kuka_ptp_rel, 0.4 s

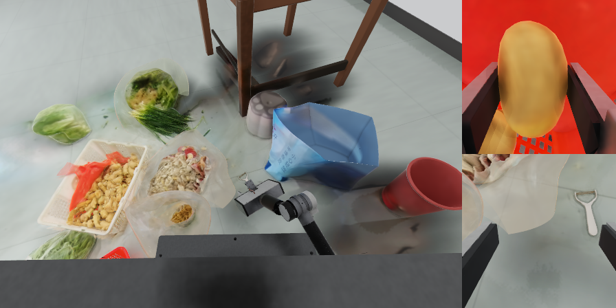R joints 91 -93 -115 -96 2 61 -6, 450 -48 298, 53 31 -79, 50 -86 0, 55. L joints -31 -94 90 -106 3 47 -70, 16 462 76, 0 0 -100, 94 -33 0, 31. Torso joints 147. Base. Camera 145 -3 1066, 53 1 -85, -1 -100 -3

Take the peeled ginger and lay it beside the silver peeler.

R: PTP_REL {A1 0.21, A2 -0.47, A3 -1.45, A4 0.68, A5 0.06, A6 -0.99, A7 -0.49}
R: GRIP(55.2)
L: PTP_REL {A1 0.26, A2 6.65, A3 -2.20, A4 -12.80, A5 -7.29, A6 13.24, A7 0.03}
L: GRIP(24.5)
